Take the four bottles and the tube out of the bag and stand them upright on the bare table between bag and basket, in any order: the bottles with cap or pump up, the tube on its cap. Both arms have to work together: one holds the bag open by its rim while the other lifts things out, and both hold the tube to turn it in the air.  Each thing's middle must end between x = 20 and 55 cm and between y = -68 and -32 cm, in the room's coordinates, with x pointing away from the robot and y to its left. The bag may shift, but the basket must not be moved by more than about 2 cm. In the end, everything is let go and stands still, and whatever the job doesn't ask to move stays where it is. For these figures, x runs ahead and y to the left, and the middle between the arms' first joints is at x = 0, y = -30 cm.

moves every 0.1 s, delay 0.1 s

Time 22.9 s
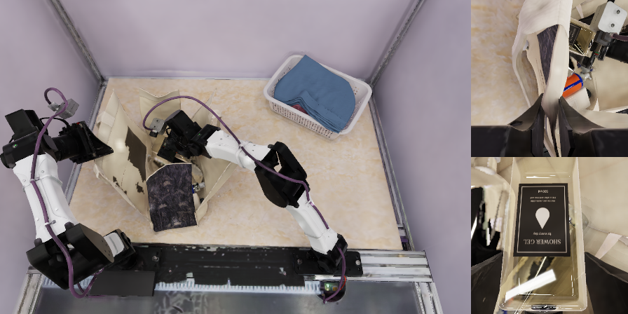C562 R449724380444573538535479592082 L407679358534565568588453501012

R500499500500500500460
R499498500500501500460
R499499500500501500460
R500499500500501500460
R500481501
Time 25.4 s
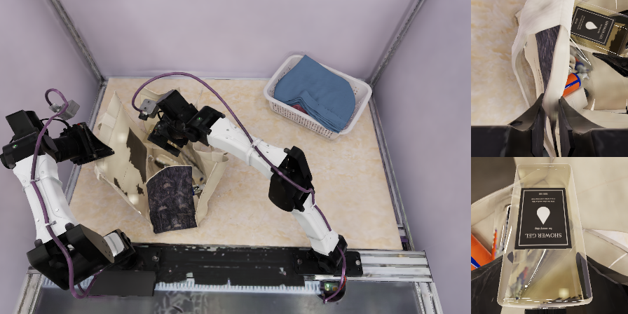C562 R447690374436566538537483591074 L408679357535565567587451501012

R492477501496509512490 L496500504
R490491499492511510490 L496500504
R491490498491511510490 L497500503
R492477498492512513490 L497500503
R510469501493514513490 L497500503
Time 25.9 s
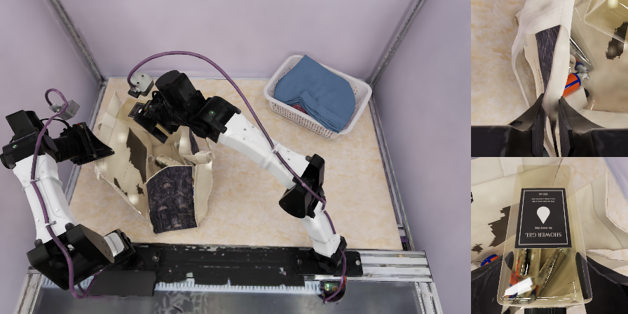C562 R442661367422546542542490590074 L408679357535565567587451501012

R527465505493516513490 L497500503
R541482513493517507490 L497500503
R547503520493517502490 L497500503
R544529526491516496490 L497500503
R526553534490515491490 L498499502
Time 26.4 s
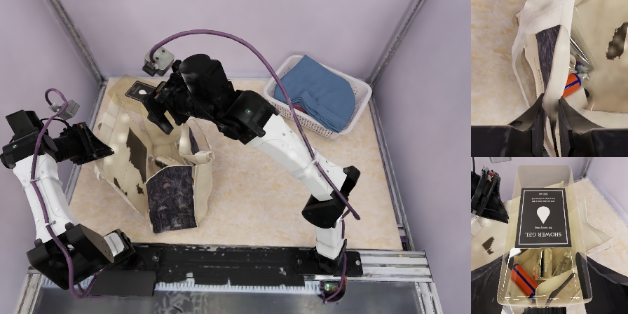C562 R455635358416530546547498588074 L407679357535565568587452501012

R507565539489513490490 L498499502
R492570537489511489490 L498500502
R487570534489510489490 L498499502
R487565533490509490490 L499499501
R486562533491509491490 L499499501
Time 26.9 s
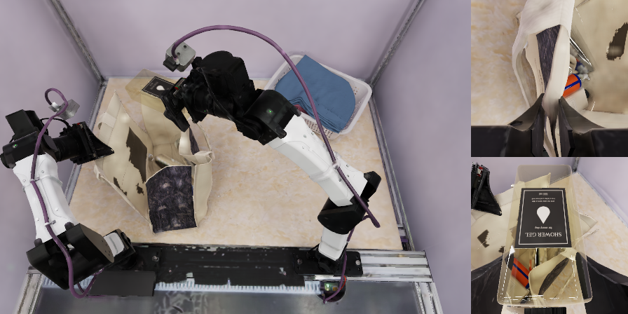C562 R463634359419531550552499586074 L407679357535565568588452501012

R486562533491509491490
R501559532491510491490
R516552528492510491490
R530539520494508492490
R529519511497506495490
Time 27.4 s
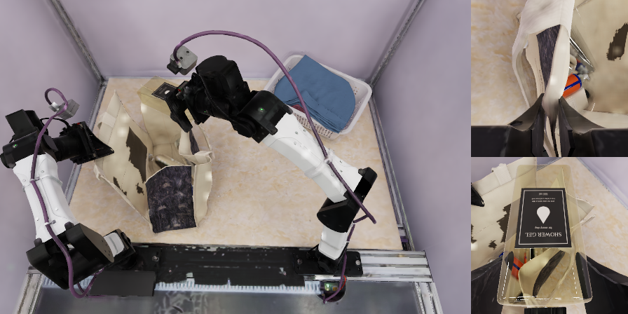C562 R466647365426541553558501581074 L407679357535565568588452501012

R536498502499504499490
R541487497501503500490
R547491496500503499490
R538501497499502497490
R536515500497500492490
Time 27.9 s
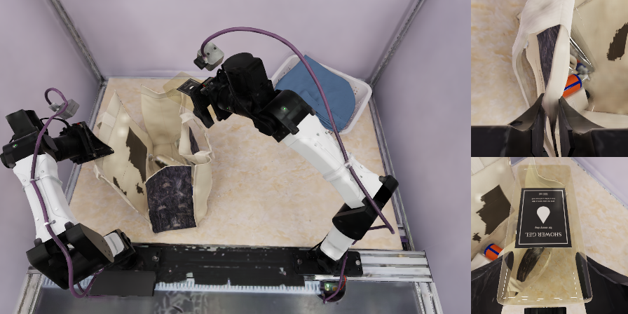C562 R481644368431540560566501575074 L407679357535565568588452501012

R534527502495498488490
R538536504493497484490
R532536503494497484490
R532536503495495481490
R530536503495492479490
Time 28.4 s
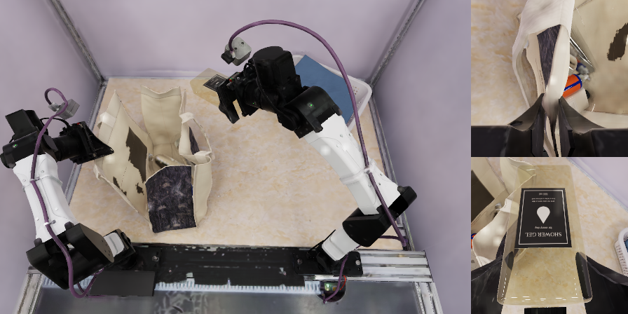C562 R496645371437546563570497572074 L407679357535565568588452501012

R530536503495491479490
R532540508495490475490
R531542512496489472490
R519536509496489478490
R515542512495488476490
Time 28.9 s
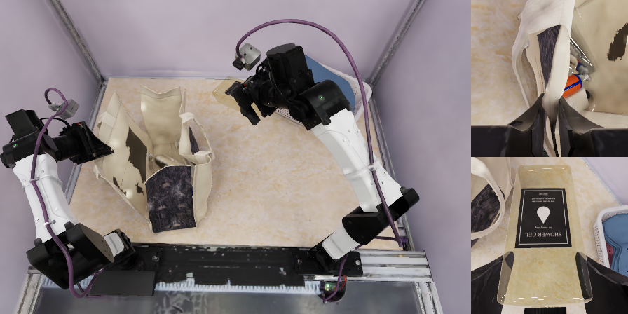C562 R509652375446558561565483574074 L407679357535565568588452501012

R515548513494487473490
R517552515493485470490
R521555517492485468490
R524555515490484467490
R527553513489483467490
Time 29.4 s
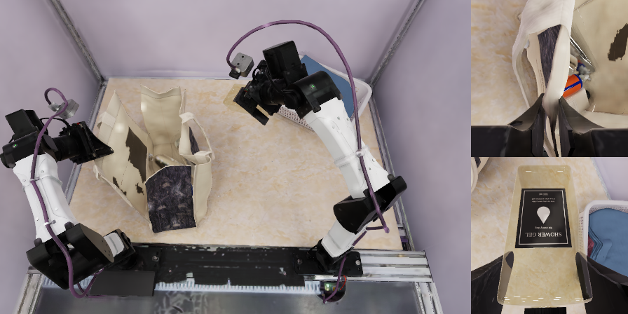C562 R514661381455570555550469581074 L407679357534565568588453501012

R528551509488481468490
R530551506487480468490
R531551502485479469490
R532551500483479469490
R532551498481478470490
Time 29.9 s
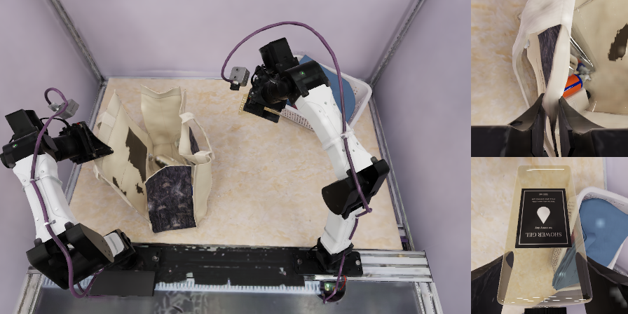C562 R521670388469583546526460588074 L407679357534565568588453501012

R533551496479477471490
R533553492477476472490
R533553488475476472490
R531557485473477472490
R527557482473479473490
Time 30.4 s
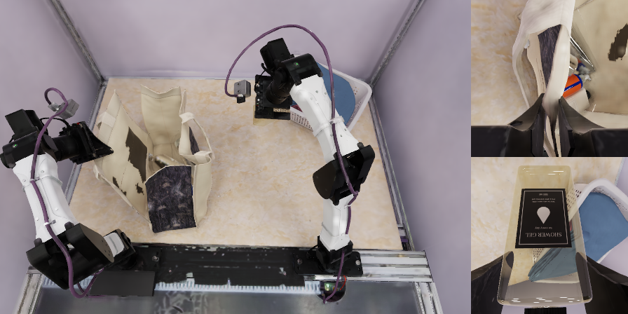C562 R528680394481592534497465594074 L407679357534565568588453501012

R523551479474483477490
R521547476475486479490
R519542474477489481490
R518539473478491482490
R518539472478492483490
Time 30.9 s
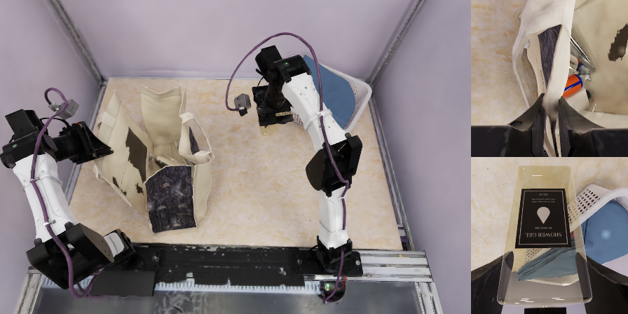C562 R530690397491597524480475595074 L407679357534565568588453501012

R517540471477493483490
R517542471477494483490
R517543470476494483490
R518542469476494483490
R517540468476494484490
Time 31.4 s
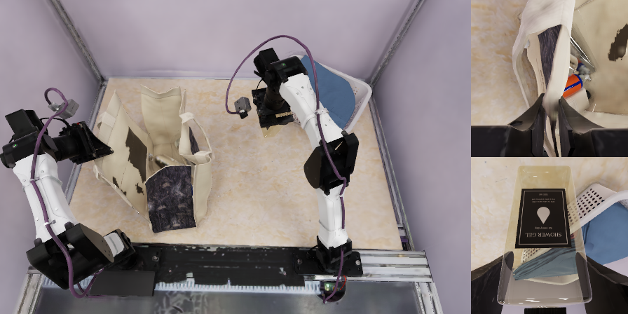C562 R531694398496598522476478595074 L407679357534565568588453501012

R517537467477494484490
R516535467477495485490
R516533467478495486490
R516531467478495486490
R516530467478495486490
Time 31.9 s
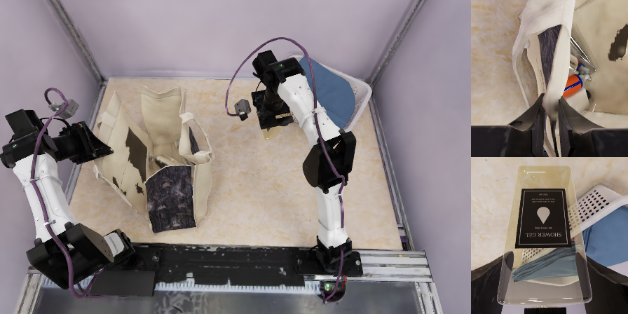C562 R531696398497598520475480595074 L407679357534565568588453501012

R516530467478496486490
R515528467479496487490
R514521467481497489490
R513508470486498492490
R511497474490499494490
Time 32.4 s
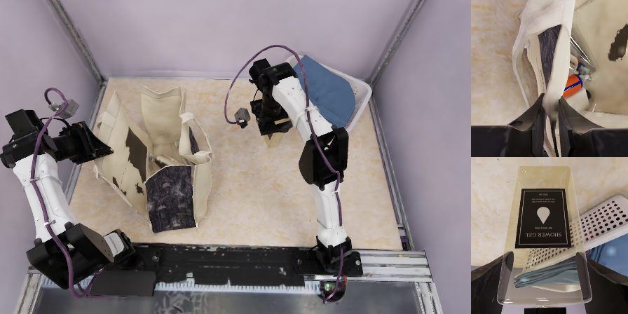C562 R532704396504599510471492595074 L407679357534565568588453501012

R511494479492500496490
R510493482493500497490
R508494484495501498490
R506494488496501499490
R504494492
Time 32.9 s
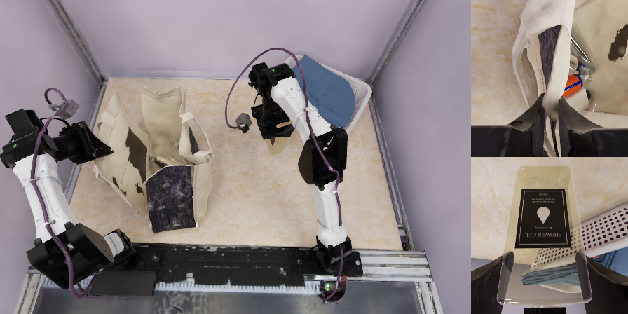C562 R534705392508600503469500595074 L407679357534565568588453501012

R503494495
R502494498
R501494500
R500494501
R499495501
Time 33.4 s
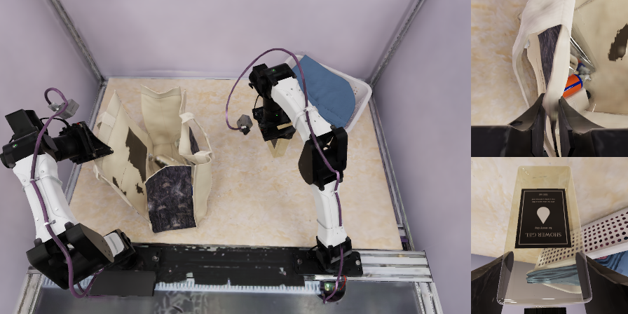C562 R535705390509600501469502595074 L407679357534565568588453501012

R499497501
R499498501
R499500502
R498501501
R498501501
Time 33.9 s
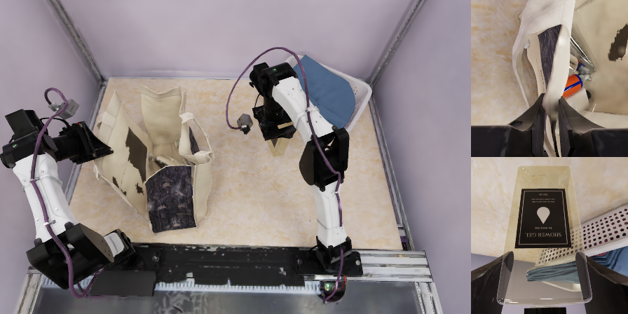C562 R535703390509600502469501595074 L407679357534565568588453501012

R498501501
R499501501
R499501501
R499501501
R499500502
R499501502
R499510502502500497490
R500518503503500494490
R501525503504500492490
R502521503504500492490
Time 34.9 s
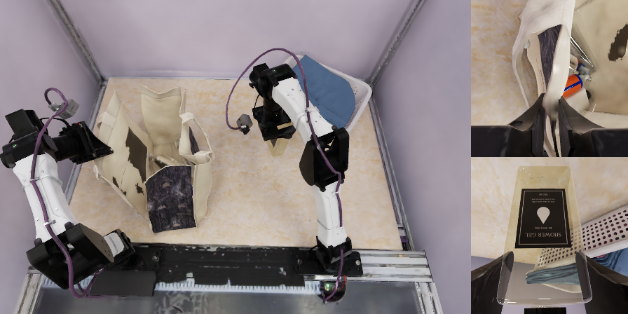C562 R535706390509600502470501595074 L407679357534565568588453501012

R501516503505500493490
R501511504505500495490
R503510504505500495490
R504509502503500495490
R504508501503500495490
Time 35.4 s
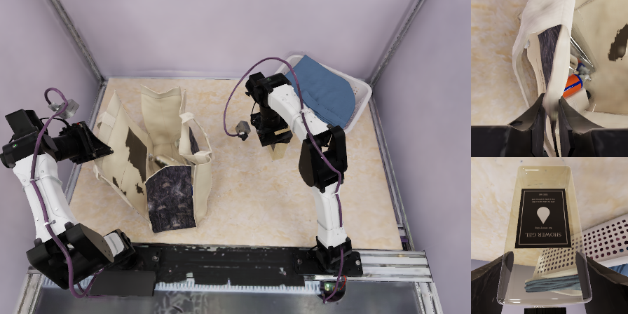C562 R534712391513599504470500595074 L407679357534565568588453501012

R503508501502500496490
R503510500502499496490
R503511499501499496490
R503511499501499496490
R503510500501499496490
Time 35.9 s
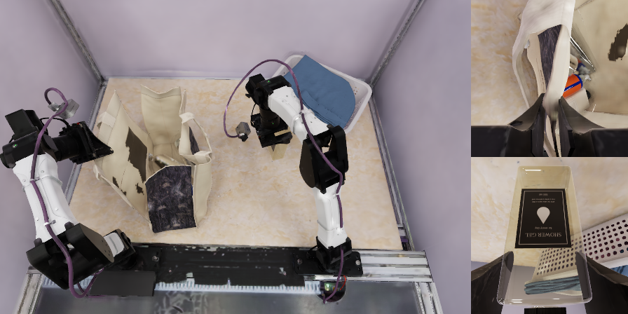C562 R535713391513599506470498595074 L407679357534565568588453501012

R503510500500499496490
R503510500500499496490
R503510500500499496490
R503510500500499496490
R503510500500499496490
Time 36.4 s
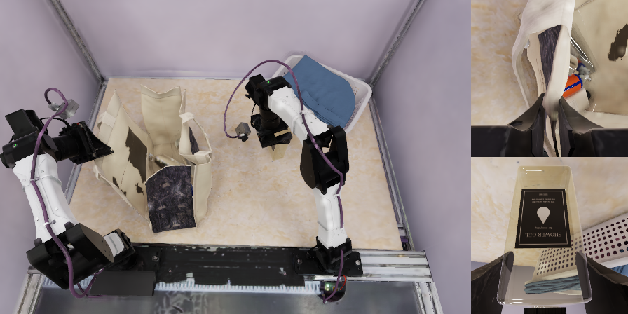C562 R534713391513599507470497595074 L407679357534565568588453501012

R504510500499500496490
R504509500498500497490
R504509500498501497490
R503509499498500498490
R502509499
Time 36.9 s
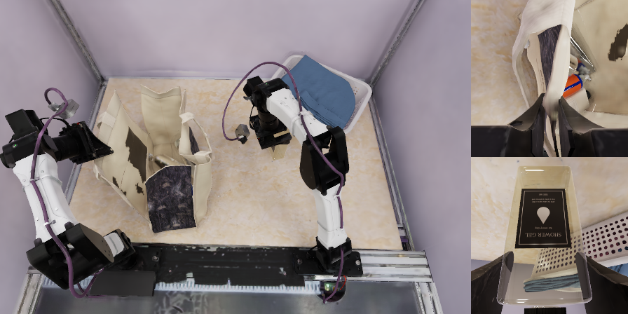C562 R534713391515598508469497595074 L407679357534565568588453501012

R501509499
R501509499
R501509499
R501508499
R501508499
R501508499
R501508499
R501508499
R501508499
R501508499497501500515
R501508499497501500515
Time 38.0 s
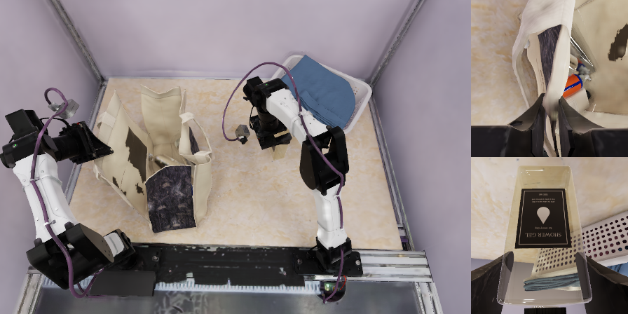C562 R534713391516598509468497595074 L407679357534565568588453501012

R501508499497501500514
R500505498
R498499497
R497499497
R497499497
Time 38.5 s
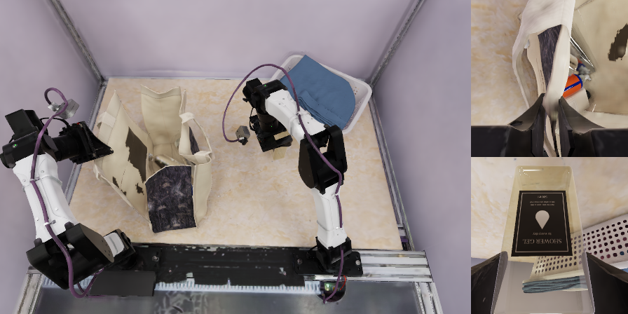C562 R535715391518598508469498595087 L407679357534565568588453501012

R495481496501500503500
R492462495503500503500
R489444494506500504500
R486431494509501505500
R481432486509504510490
R475434478508507515490
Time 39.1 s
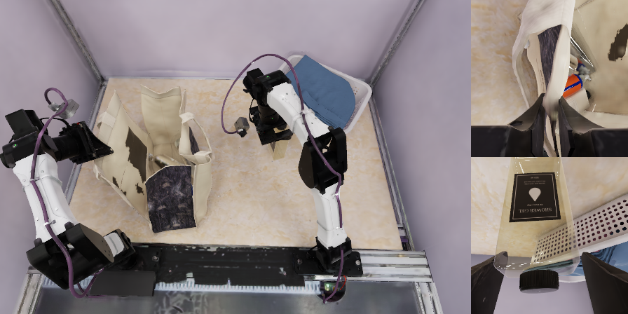C562 R534704392515598512471493596086 L407679357534565568588453501012

R469439472508509520481
R466440470509511524487
R467441466507512527479
R466442465506513529487
R465442465505512530479
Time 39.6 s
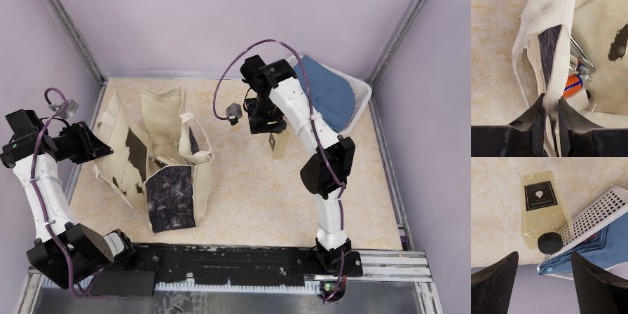C562 R525687384494598517488482598054 L407679357534565568588453501012

R464442463504512531488
R464440459502510531479
R464438457501509532487
R461437455500508533479
R459438453499507533488
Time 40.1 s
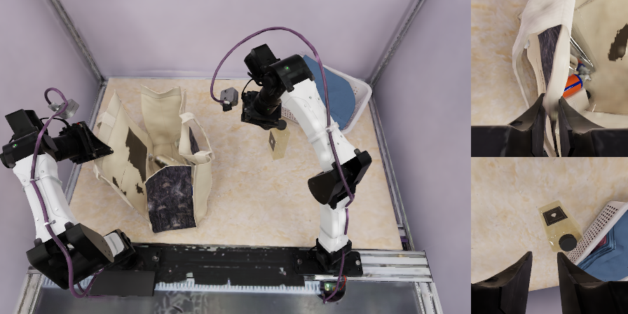C562 R516674374470593519507482598029 L407679357534565568588453501012

R454445458499506531484
R450451464500505529491
R448457472502504527494
R444463482504504525500
R443468488505504523500
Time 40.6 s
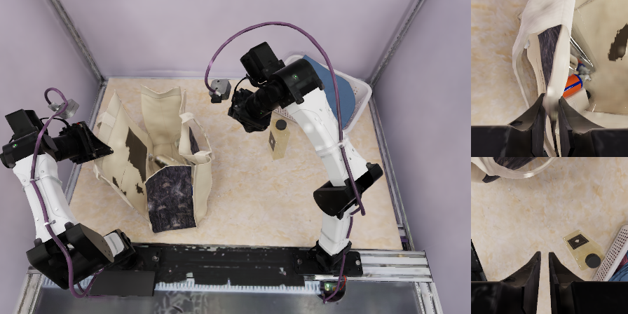C562 R503663362448583519519490598011 L407679357534565568588453501012

R441472492505503522500
R452475496505502519500
R452476498506502518500
R449478500506503517500
R442480500506502517500
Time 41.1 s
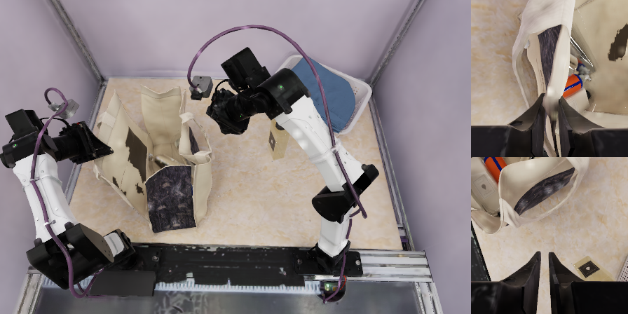C562 R487661359437575521525493597011 L407679357534565568588453501012

R450483501506502515500
R449486504506503515500
R449484506507504515500
R443482504507504516500
R449482503507503515500
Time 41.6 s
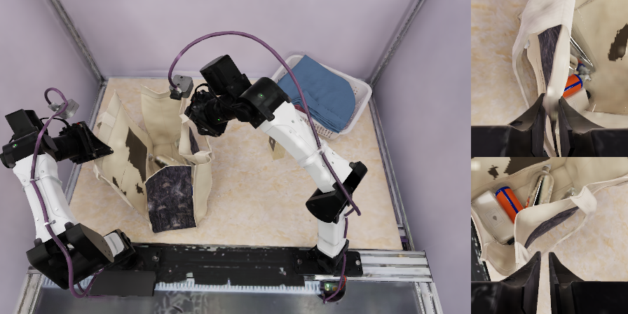C562 R470661358429566523528496596011 L407679357534565568588453501012

R449481504507504515500
R448474505508504517500
R443471504508504519500
R450471503508503518500
R450472501508503518500
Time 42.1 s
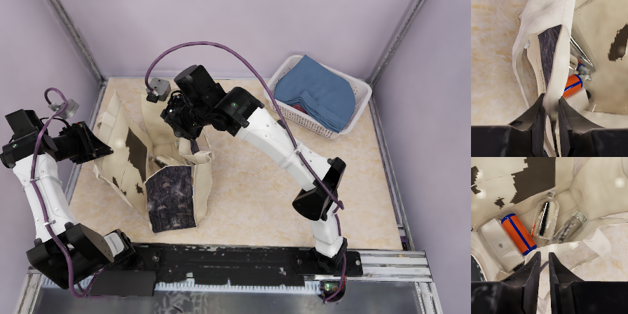C562 R456664358425561525530498595011 L407679357534565568588453501012

R449470502508504518500
R443468502508505519500
R450469501508504518500
R456483499505504514500
R463493499503504510500
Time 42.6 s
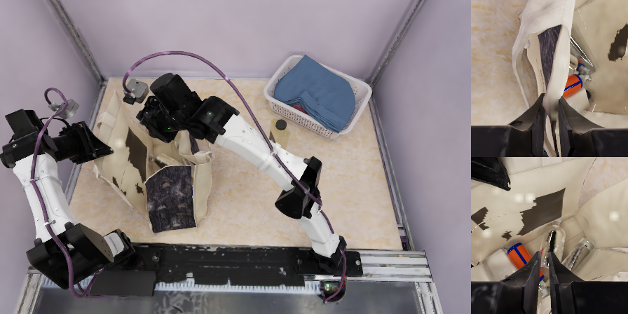C562 R440666359421554529533499594011 L407679357534565568588453501012

R461500500501505509500
R467495499502504509500
R475503496501503505500
R484505496500503503500
R486510497499504501500
